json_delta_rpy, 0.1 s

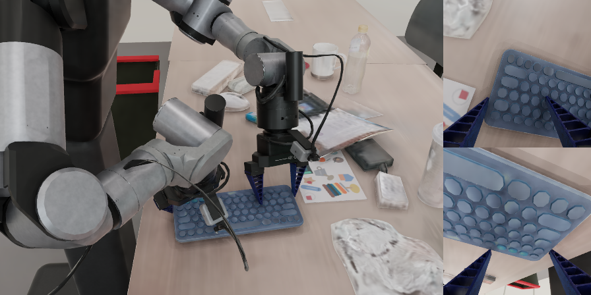R 183 -91 31, -4 37 -93, -88 -45 -14, 88. L 378 -90 35, 3 -43 -90, -90 -41 16, 88. Camera 233 -767 647, 2 82 -57, 100 -4 -1

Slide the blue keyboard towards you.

{"right": {"position": {"x": -3.0, "y": 0.2, "z": -1.5}, "rotation": {"roll": -0.4, "pitch": 0.0, "yaw": -0.1}, "grip": 0.82}, "left": {"position": {"x": 3.5, "y": 0.0, "z": -1.6}, "rotation": {"roll": 0.0, "pitch": 0.1, "yaw": 0.3}, "grip": 0.82}}
